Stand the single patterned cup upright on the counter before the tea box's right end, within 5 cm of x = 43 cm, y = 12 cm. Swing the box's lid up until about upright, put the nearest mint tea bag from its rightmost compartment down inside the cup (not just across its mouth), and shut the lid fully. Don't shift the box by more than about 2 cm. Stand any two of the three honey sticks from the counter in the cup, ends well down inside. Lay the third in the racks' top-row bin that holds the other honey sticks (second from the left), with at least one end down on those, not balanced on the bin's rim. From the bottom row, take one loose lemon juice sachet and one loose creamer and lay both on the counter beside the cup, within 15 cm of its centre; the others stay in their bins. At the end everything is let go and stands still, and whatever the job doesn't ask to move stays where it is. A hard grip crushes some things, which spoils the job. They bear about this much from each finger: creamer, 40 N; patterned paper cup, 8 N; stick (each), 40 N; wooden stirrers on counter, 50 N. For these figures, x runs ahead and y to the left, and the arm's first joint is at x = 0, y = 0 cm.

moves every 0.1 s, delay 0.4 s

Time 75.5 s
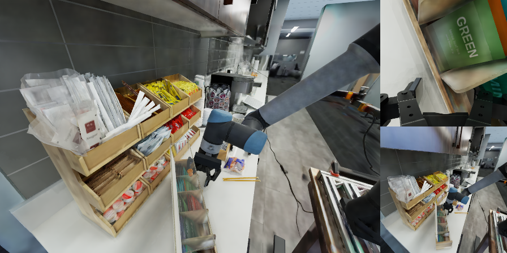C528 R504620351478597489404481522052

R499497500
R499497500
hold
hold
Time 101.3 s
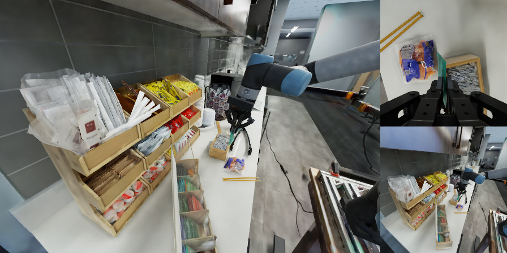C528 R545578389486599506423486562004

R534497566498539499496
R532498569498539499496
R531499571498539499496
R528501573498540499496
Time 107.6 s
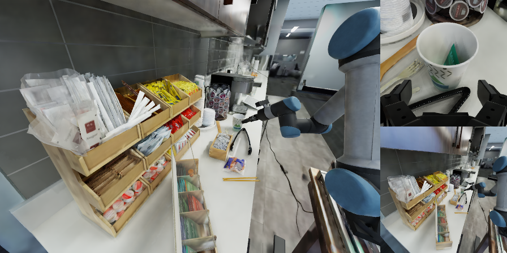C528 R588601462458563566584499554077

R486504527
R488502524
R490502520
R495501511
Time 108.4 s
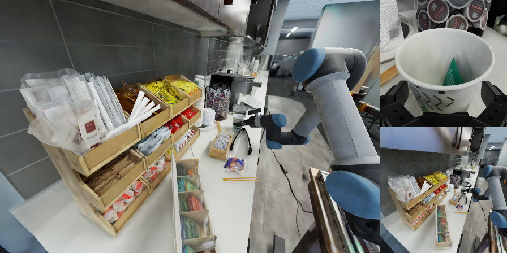C528 R580612477454545576586500551085

R500499500500500500494
R500499500500500500494
hold
hold
hold
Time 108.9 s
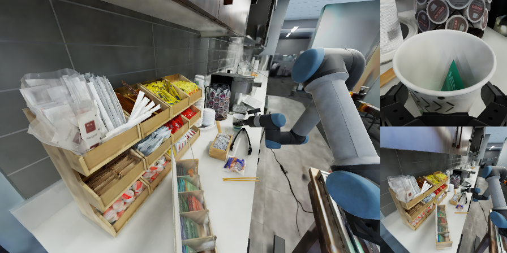C528 R579612477454546576586501551082

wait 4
R501496500
R501492500
R500488500
R500488500
R500486500
R500484500
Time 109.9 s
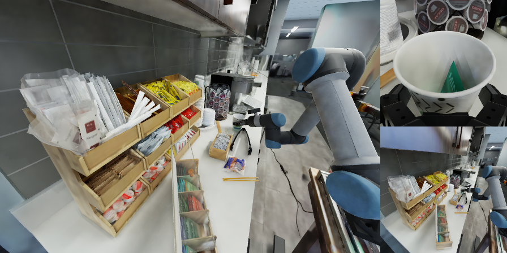C528 R579611477454545576586500551079

R500473500
R500464499
R500467499
R500476499
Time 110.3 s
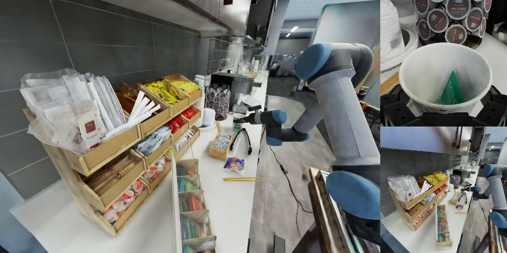C528 R579606477454545577586500551079

R500489500
R500495499
hold
hold
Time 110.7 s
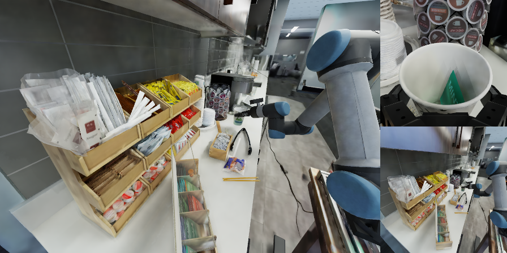C528 R579595477454545577586500551079

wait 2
R501499493
R501496486
R503490468500502499500
R505485454501503499500
R506481437501504500500
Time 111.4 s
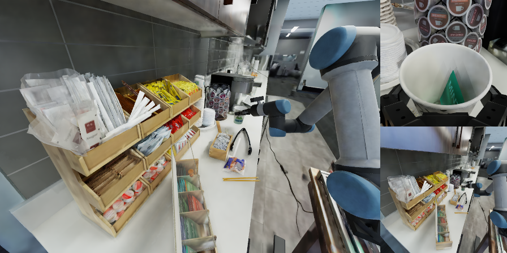C528 R579593477454545576586500551079

R505480430501503501500
R499483424500504500500
R494486424500504500500
R485493424500504500500
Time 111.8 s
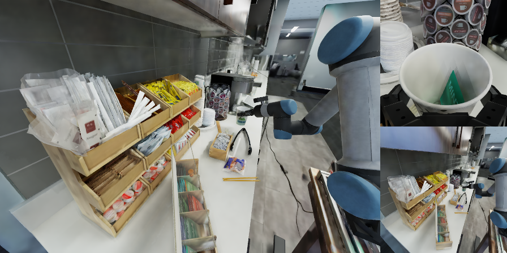C528 R581589465457546578587500549079

R480496425
R474502426500503500500
R473503427
R471506427500503500500
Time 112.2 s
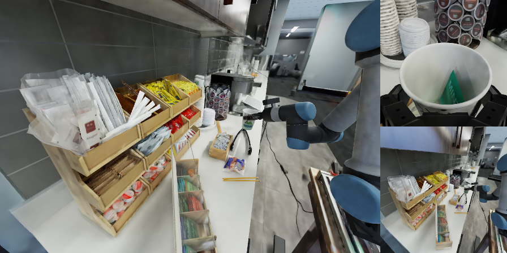C528 R581583438460545580590500545079

R471506428500503500500
R470506427500503500500
R471506427500503500500
R471507427500503500500
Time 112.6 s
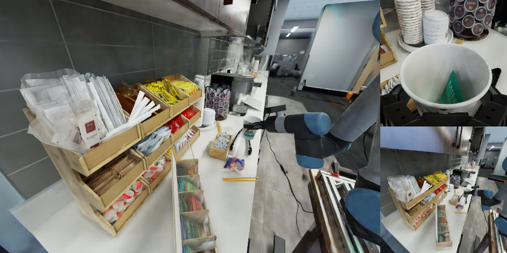C528 R572584411463545581591500541079

R471507428500503500500
R471507428500503500500
R471507427
R472509431500502500500
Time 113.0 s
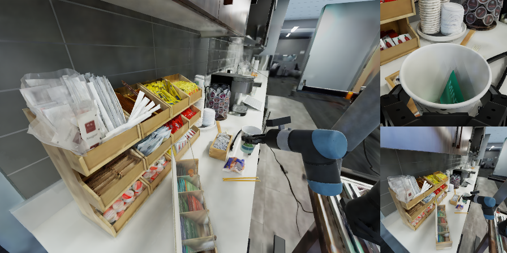C528 R562585385466545583593500538079

R474512435500502500500
R480520450
R485526461500502500500
R490535477
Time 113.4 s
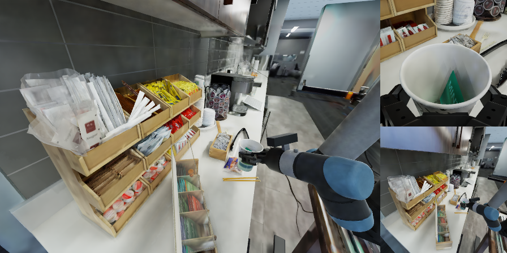C528 R551588359469545584594500535079

R492539482
R496534490
R497525493
R499516497
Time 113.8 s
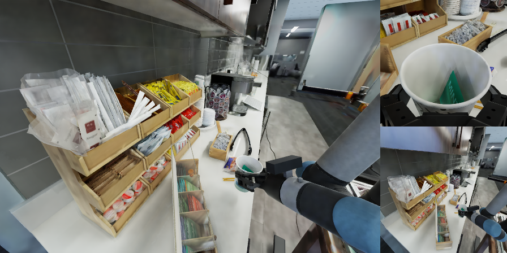C528 R545595341471545585595500532079

R499514498
R500511499
R499510499
R499507499500499500506
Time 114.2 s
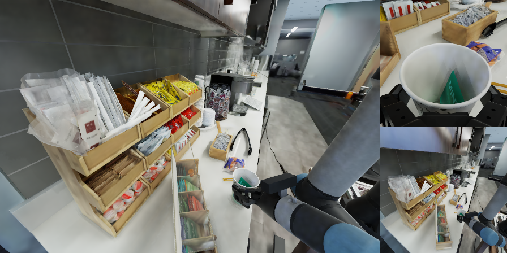C528 R543605338472545585595500532079

R499504499500499500506
R500502499500500500506
hold
hold
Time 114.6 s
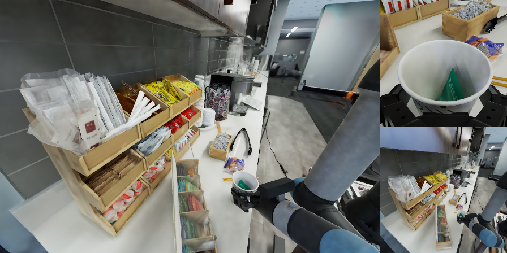C528 R543609337472545585595500532079

hold
hold
hold
hold
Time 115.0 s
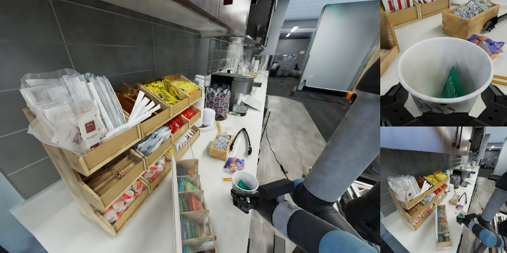C528 R543609337472545585595500532085

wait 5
R502499493
R505499486
R509497473
R512496465
R511484467496496499500
R508474476493493497500
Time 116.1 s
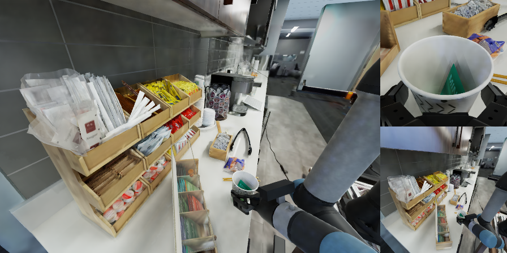C528 R543610336472545585595500532085

R501454489487485493500
R495443495484481491500
R481441500482473486491
R471450501484470483491
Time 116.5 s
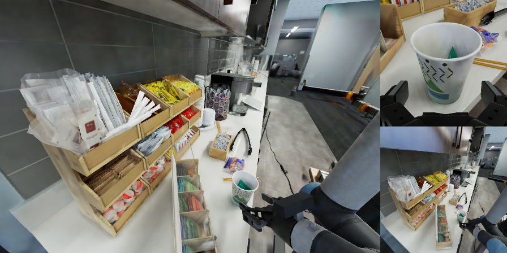C528 R547607325470548583594499534085

R461461502487466481482
R458466502489466481490
R456469502489466481481
R456469502489466481490
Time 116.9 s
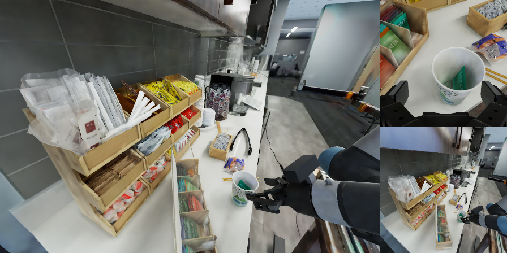C528 R543589322459567562581496558080

R457468503489466481481
R457469503490466481490
R453473502491468479477
R448477501491470477486
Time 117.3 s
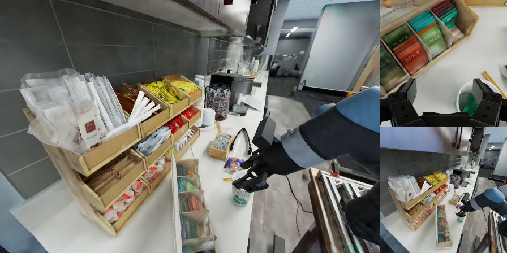C528 R528577322458585532547491588062

R449489498495478476487
R453499496498484477500
R469512496501492484500
R482516498501495491500
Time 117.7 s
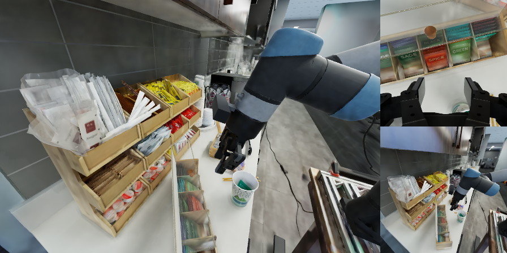C528 R512567323475597505505496600041

R495518500
R498516500
R499510501
R500505501
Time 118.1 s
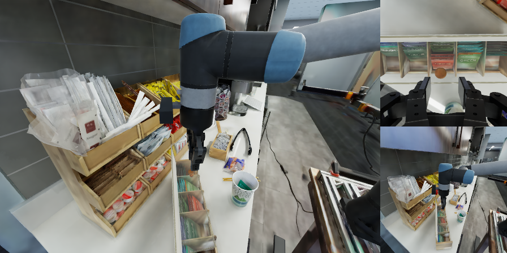C528 R497567322500600500486500599034

hold
hold
hold
R500500499
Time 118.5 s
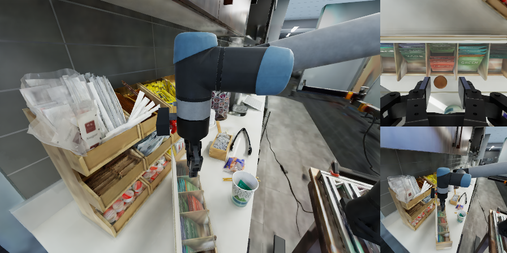C528 R496572321501600500485500599034

R501500497
R501500497500500500466
R501500498500500500466
R500499499500500500467
R500499499500500500482
R500499500500500500485
R500499500500500500485
